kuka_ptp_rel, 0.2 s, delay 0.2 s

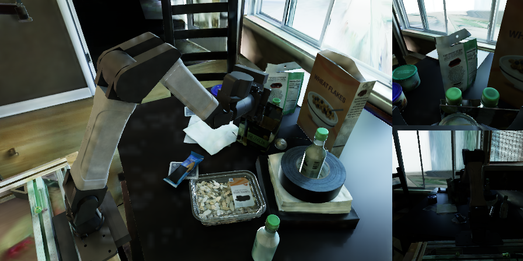R joints 2 122 67 39 -17 -4, 561 71 140, 90 33 -27, 34 -94 -2, 50. Camera 56 -397 634, 39 64 -66, 84 -54 -2

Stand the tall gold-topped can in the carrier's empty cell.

PTP_REL {A1 0.00, A2 0.73, A3 -0.19, A4 0.98, A5 0.00, A6 0.01}
GRIP(8.0)
